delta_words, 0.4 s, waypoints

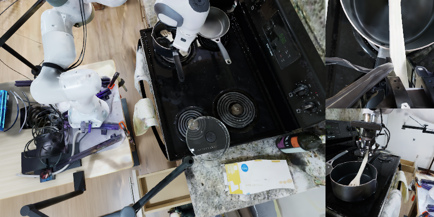R 85 778 537, -8 98 19, 92 0 40, 25. Camera 961, 0 96 29, 100 0 0

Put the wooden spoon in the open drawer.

R right 23 up 87 near 56 tipaway 17 cw 4 tipleft 7 close 25
